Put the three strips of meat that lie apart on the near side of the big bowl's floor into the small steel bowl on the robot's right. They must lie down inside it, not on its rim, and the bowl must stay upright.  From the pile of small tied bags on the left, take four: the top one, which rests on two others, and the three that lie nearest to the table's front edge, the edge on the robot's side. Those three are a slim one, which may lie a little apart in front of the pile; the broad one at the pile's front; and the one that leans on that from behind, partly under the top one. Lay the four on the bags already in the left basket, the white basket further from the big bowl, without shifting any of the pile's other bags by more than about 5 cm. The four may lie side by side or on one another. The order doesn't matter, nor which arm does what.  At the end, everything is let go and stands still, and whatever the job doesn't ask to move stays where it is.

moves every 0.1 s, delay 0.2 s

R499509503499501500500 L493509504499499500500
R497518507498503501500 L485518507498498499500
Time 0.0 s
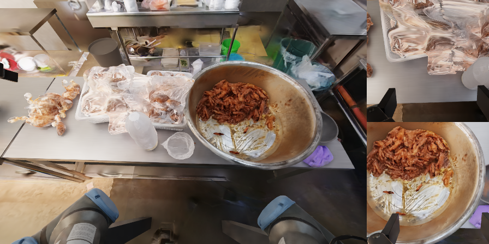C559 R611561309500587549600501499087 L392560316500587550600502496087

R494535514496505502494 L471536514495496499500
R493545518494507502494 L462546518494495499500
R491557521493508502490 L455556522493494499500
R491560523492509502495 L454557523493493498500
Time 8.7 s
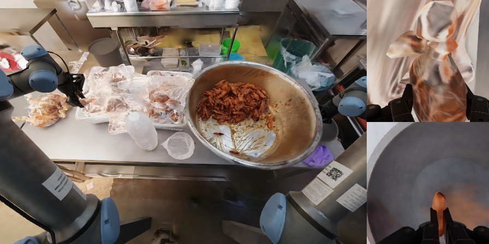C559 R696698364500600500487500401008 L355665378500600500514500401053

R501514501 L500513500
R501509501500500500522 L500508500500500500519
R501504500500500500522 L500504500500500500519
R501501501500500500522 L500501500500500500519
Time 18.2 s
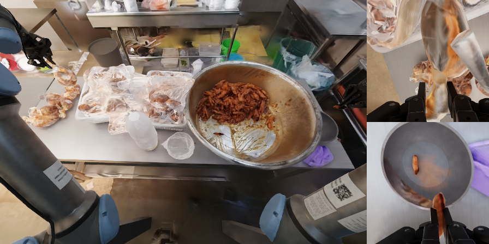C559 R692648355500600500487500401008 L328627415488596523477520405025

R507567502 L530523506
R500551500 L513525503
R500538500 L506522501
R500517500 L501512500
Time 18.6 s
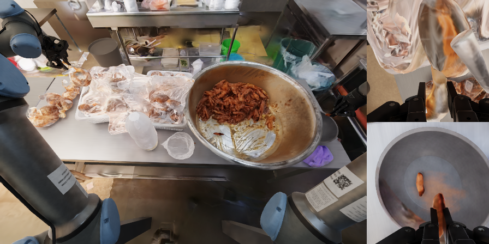C559 R696671357500600500487500401008 L340634417489596525478522405024

R500508500 L501505500
hold
hold
hold
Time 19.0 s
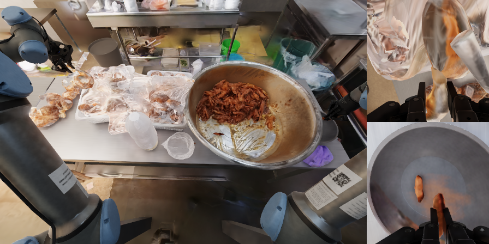C559 R696676357500600500487500401008 L340637417489596525478522405024

R500506500 L501507506
R500512500 L502515512
R500522499 L504520521
R500527499 L505520524
R500531499 L506515529
R500532500 L506512529
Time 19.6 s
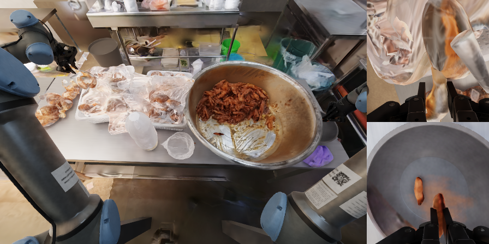C559 R696683357500600500487500401008 L342644425489596525478522405024

R500531499 L507509531
R499530499 L507510531
R499524499 L507511531
R500520500 L506511531
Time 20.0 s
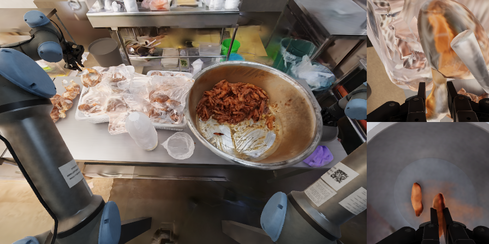C559 R696694357500600500487500401008 L344648436489596525478522405024

R500515500 L506513529
R500512500 L506514528
R501510500 L506517526
R500510500 L506519524
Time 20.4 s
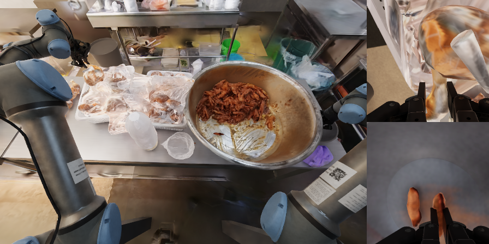C559 R695700356500600500487500401008 L346652447489596525478522405024

R500510500 L505517520
R501508501 L504516517
R501505501500499500522 L503510510500500500532
R501503501500499500522 L502506504500500500532
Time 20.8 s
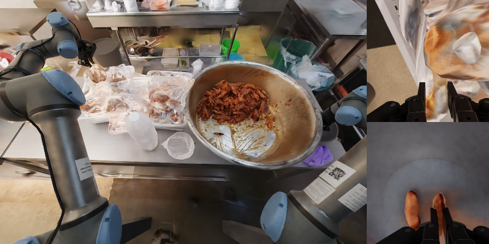C559 R695703356499600500487500401008 L348658454489596525478522405024

R501501500500499500522 L501502499500500500532
R500501500500500500512 L500500500500500500522
L500499500500500500509
L500497500
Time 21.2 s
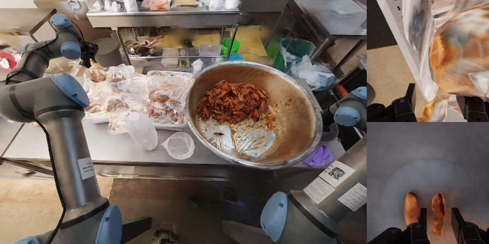C559 R695703356499600500488499401029 L348659455489596525478522405057

L500500499
hold
L499498501
hold
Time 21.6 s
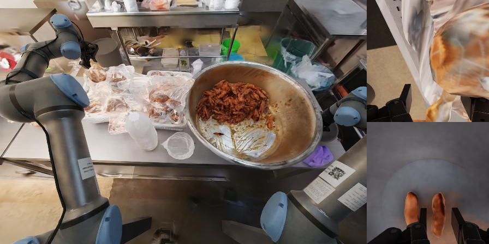C559 R695703356499600500488500401029 L348659454489596525478522405056

hold
L500502499
L500502499
hold
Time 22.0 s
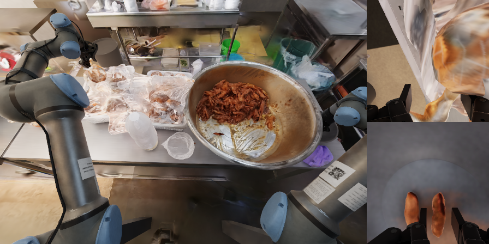C559 R695703356499600500488500401029 L348659455489596525478522405056

hold
hold
hold
R500488500 L501493499
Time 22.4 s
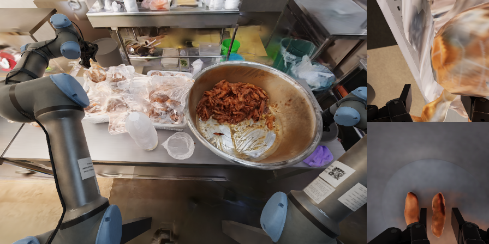C559 R695703356499600500488499401029 L348659454489596525478522405056

R501476500 L501487497
R501453500 L501477493
R500440500 L501471490
R500427500 L494467485499498499500
R500424500 L488467481499497499500
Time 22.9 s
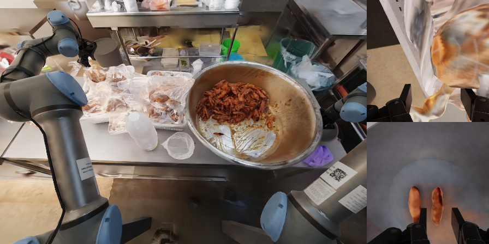C559 R696690357499600500488499401029 L348652452489596525478522405056

R500421501 L475474475498494498500
R499422500 L468480471498492498500
R487426500 L461486470497490497500
R474430499 L461488469497490497500
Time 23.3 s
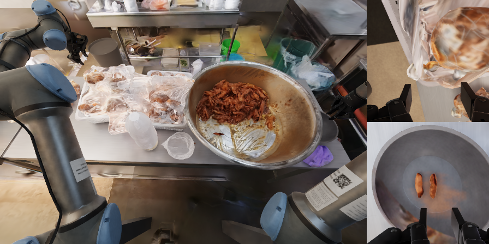C559 R695659356499600499487499401029 L339642443489597522486520403056

R451451498 L460491469498491497500
R436471496 L460493469498491497500
R424490496500501500500 L460496469498491497500
R423495496 L460499469497490497500
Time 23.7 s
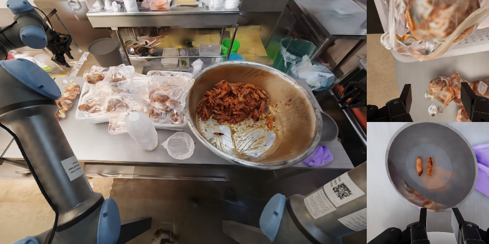C559 R677643355499600499487499401029 L324639431490598518499518402056

R423500496500501500505 L460502469497491498500
R423502496500500500505 L460505469497491498500
R424507496500501500505 L459508469497491498500
R424511495 L459509469498490497500
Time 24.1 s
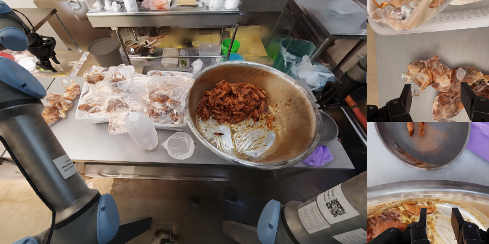C559 R653643354500600499486499401034 L311639422491599513509514401056

R426517495 L460509469498491497500
R427520496 L461511469497491497500
R428524496 L461509469497491497500
R427525495500501500500 L460510470497490497500
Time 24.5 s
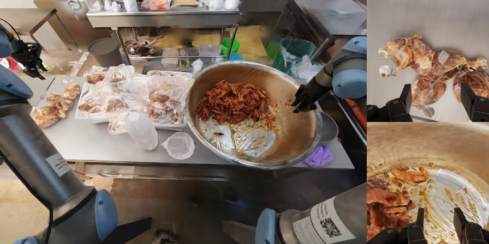C559 R626648353500600499485499401034 L296643410493599510521511403056

R427526495 L460512469497491497500
R427527495 L460512470497491497500
R428527495 L460512469497491497500
R428527495500501500500 L460512469497491497500
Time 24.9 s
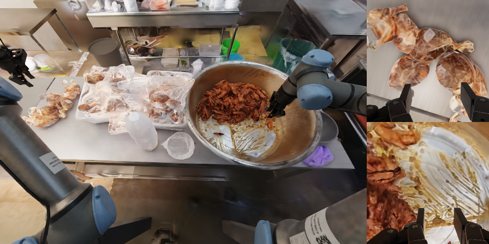C559 R596659351500600500484500401034 L280646398496600505534506406056

R428527495 L461514469497491498500
R428527495 L461517470497490498500
R429528495500500500505 L467526474497491498495
R430530495500501500505 L473534479498493498495
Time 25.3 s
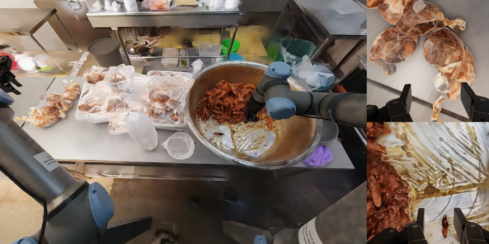C559 R573667350500600500483500401034 L267650388498600502543502410056

R445539497500501500505 L484537487499497498500
R459548497 L491535493
R480545498 L498528498
R490534499 L500521499
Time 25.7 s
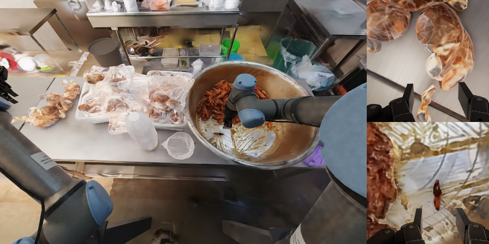C559 R551684349500600500482500402039 L259662382500600500548500413051

R499516500 L501512499
R499507500 L501507499
L501503500
hold
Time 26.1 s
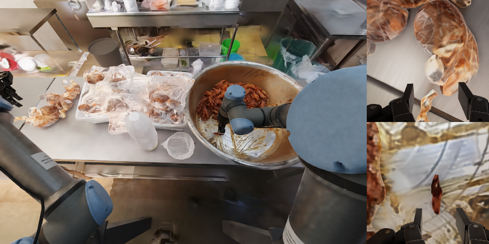C559 R550690349500600500482500402039 L259666382500600500548500413051

hold
L501502500
hold
hold
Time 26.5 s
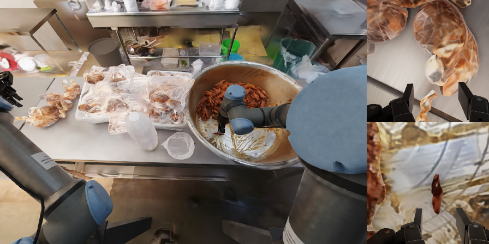C559 R550690349500600500483500402039 L259667382500600500548500413051

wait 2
R502511499500499500500 L500512500
R504522499500498500500 L500523499
R505527498500497500500 L500535499
R504523498 L500537499
R502518498 L500533499
R501515499 L500525500
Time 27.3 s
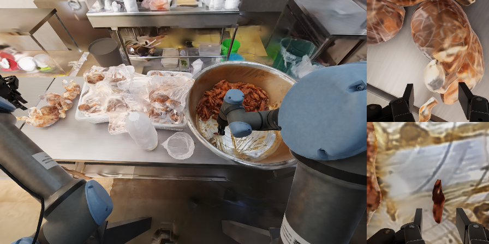C559 R551697348500600500485500401039 L259677382501600500548500413051

R501513500 L500519500
R501512500 L499518500
R501508500500500500460 L499511500500500501460
R501504500500500500460 L499505500500500500460
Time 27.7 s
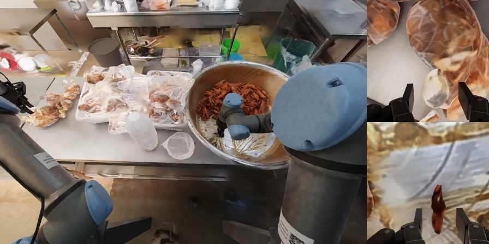C559 R551703348500600500485500401039 L260686382501600500548500413051

R501501500500500500461 L500500500500500500460
R501501500500500500476 L499498500500500500467
R501500500500500500491 L499499500500500501469
R501500500500500500492 L499498500500500501469
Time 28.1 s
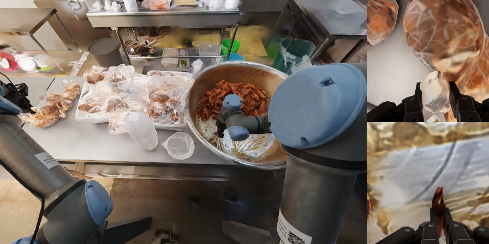C559 R551703348500600500485500401008 L260687382501600500548499412030

R500500500500500500492 L499498500500500500470
L500498500
hold
hold
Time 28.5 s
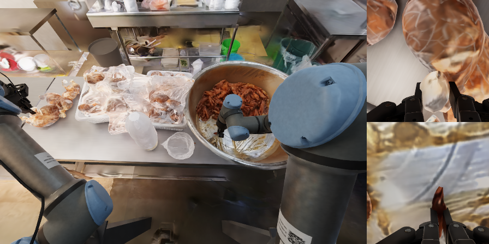C559 R551703348500600500485500401008 L259686382500600500548500412030

hold
hold
R500489500 L500489500
R500477500 L500478500
R503457500 L503464501
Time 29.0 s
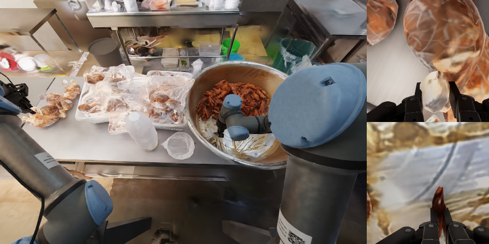C559 R551703348500600500485500401008 L260686382501600500548500413030

R506445500 L506459503
R520439500 L515452505
R532442500 L522449507
R550452500 L529447510500499500490
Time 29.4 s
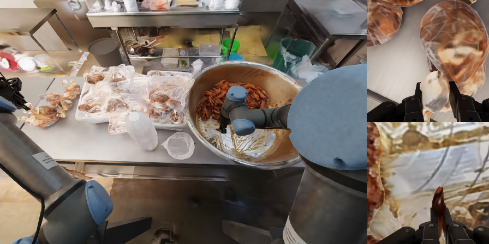C559 R553685348500600500486500401008 L262673382501600500548500412030

R560460501 L532450513501498500490
R569468500 L539450520503492499490
R569469500 L544449525505486498490
R570471500 L549448531505482498490
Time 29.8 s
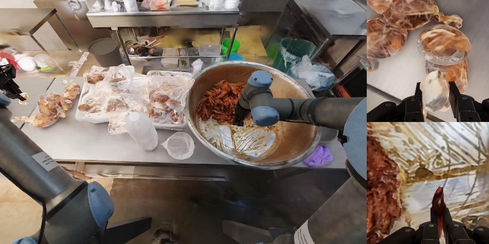C559 R574670348500600500485500401008 L273654387501600501551501414030

R570471500 L551449532505482498490
R570471501500499500492 L551449533506482498490
R570470501 L551448533507482498490
R570470501 L553451533506481498490
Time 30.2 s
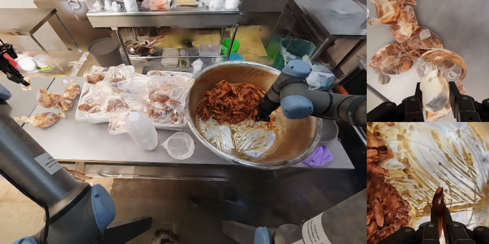C559 R602658348500600499486499401008 L293633400502600510572505430030

R571470501 L554454534506481498490
R571472501 L556461536506481498490
R572473501 L558466538506482498490
R573478500 L559476538506482497490
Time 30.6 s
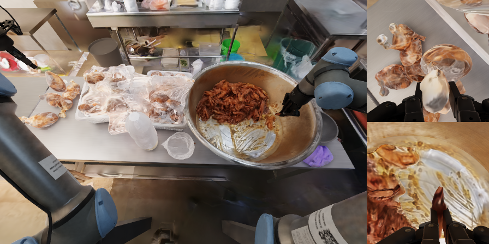C559 R625649349500600499486499401008 L310618410501599517585508448030

R574483500 L559481538506482498490
R575491500 L559490538506483498490
R576495501500499500492 L560495538506483498490
R576499500 L559500538506484498490
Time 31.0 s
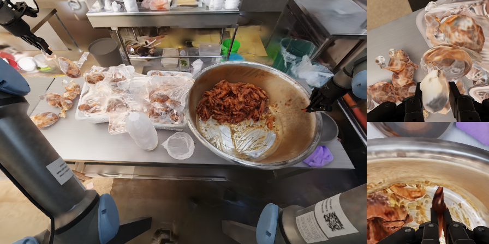C559 R652642349500600500486500401008 L331611424499597524595508469030

R576500500 L559505538505483498490
R574509500 L559507538504484498490
R572517500 L559505538505484498490
R553541499 L559506538505484498490
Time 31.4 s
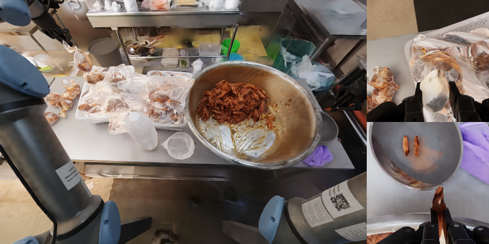C559 R679643349500600500487500401008 L353611438496595530599508490030

R537557499 L558506538505483498490
R515567499 L547517531504486498490
R507565499 L538527524503489498490
R499550499 L520532512502495499490
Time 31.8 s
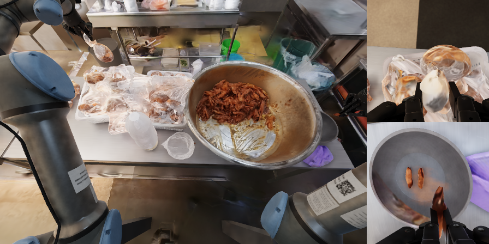C559 R695664349500600500487500401008 L374614453491593536599505512030

R499537499 L510529506
R500517499 L501517500
R500508500 L501506501
L501503500
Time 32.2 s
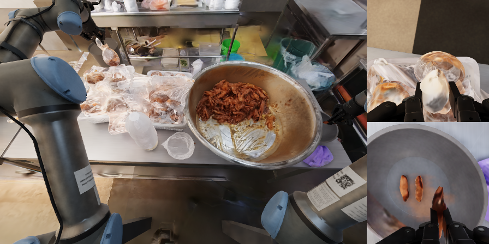C559 R695676349500600500487500401008 L378622455491593537599504515030

hold
L501502500
L501502500
L501502500
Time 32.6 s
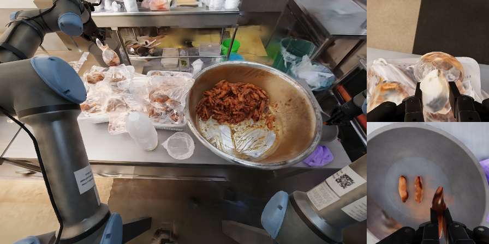C559 R695676349500600500487500401008 L378622455491593537599504515030

hold
hold
R500505500 L501509494
R500510500 L502517488
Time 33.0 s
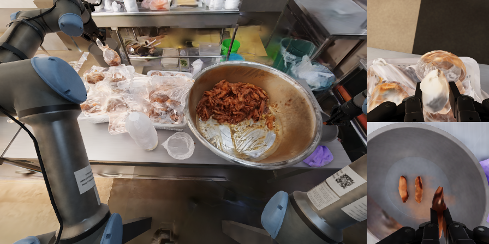C559 R695676349500600500487499401008 L378623455491593537599504515030

R500517500 L503519479
R499522499 L503514476
R499527499 L503510471
R499529499 L503508469
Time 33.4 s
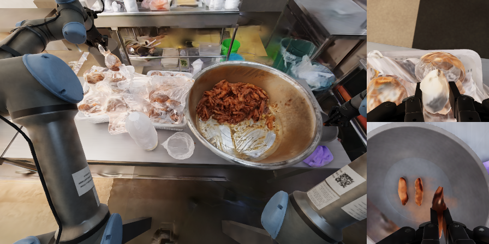C559 R695681349500600500487500401008 L380630449491593536599504515030

R499529499 L504505468
R499528499 L504505468
R499525499 L504505468
R499523499 L504506468
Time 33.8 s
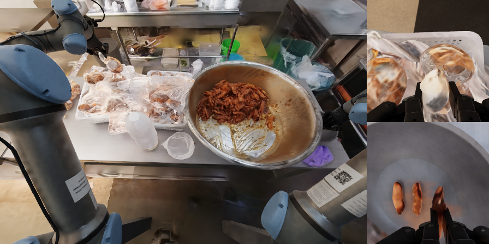C559 R695692349500600500487500401008 L381634436491593536599504515030

R500517499 L504507469
R500514499 L504508469
R500510499 L504510469
R500509500 L504511470
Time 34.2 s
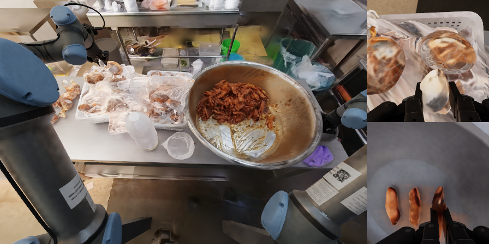C559 R694698349500600499487499401008 L383638424491593536599504515030

R500509500 L503513472
R500509500 L503513474
R501508500 L502512478
R501507500 L502510481
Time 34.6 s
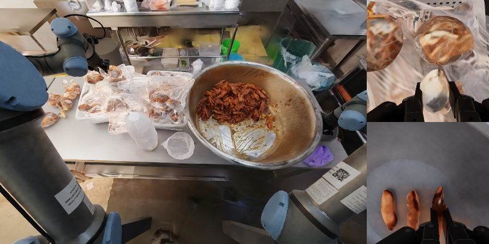C559 R694702349500600499487499401008 L384644414491593536599504515030

R501505500501500500522 L501505490500500500527
R500503500501500500522 L501501496500500500527
R500501500500500500522 L500498500500500500527
R499501499500500500512 L500499500500500500519
